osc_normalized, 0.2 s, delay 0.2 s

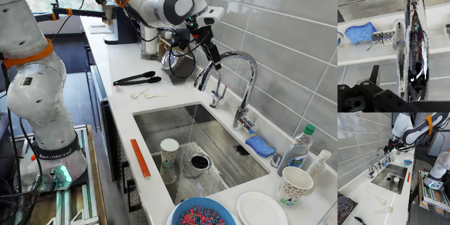R 585 65 327, 48 -9 -87, 20 98 1, 88. Camera 116 -605 631, 33 76 -56, 93 -36 6

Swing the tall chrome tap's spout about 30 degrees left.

[0.003, 0.000, -0.001, 0.000, 0.000, 0.000, -0.99]
